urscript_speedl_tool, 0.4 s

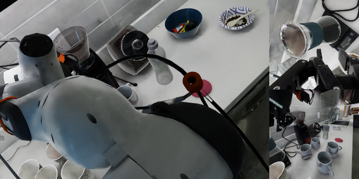R -503 562 498, -54 80 24, 74 60 -31, 36. Camera 846, -25 75 62, 95 31 0

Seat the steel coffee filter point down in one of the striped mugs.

speedl(in_tool([-0.015, -0.078, 0.096, -0.20, 0.00, 0.00]), a=5)
rq_move(150)
